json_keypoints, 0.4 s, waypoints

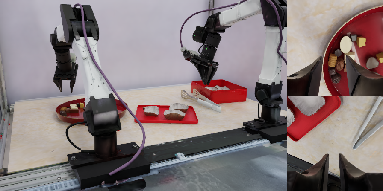R 268 -212 137, 14 27 -95, 39 -90 -20, 17. L 532 332 98, 55 -14 -82, -33 -94 -6, 40. Camera -646 478 367, 89 -39 -26, -40 -92 0
{"right": {"points": [251.0, -244.9, 250.8, 260.7, -195.4, 140.3, 275.4, -228.9, 132.9]}, "left": {"points": [466.0, 349.1, 197.4, 521.9, 304.1, 96.7, 541.7, 360.5, 100.3]}}

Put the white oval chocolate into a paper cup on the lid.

{"right": {"points": [230.4, -304.9, 275.8, 261.6, -284.3, 160.3, 262.1, -321.7, 159.8]}, "left": {"points": [480.0, 344.7, 155.5, 513.5, 289.1, 50.3, 546.0, 338.6, 51.2]}}
